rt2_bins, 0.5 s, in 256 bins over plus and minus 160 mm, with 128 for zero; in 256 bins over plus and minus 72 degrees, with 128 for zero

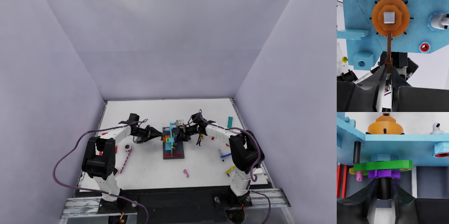R 343 -34 86, -3 87 -49, 100 1 -5, 20. L 343 81 141, -2 -84 -54, 100 -2 0, 9. Camera -55 41 878, 62 -2 -79, -4 -100 0

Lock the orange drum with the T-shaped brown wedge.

0 128 128 128 128 128 128 236 128 128 123 125 129 130 255
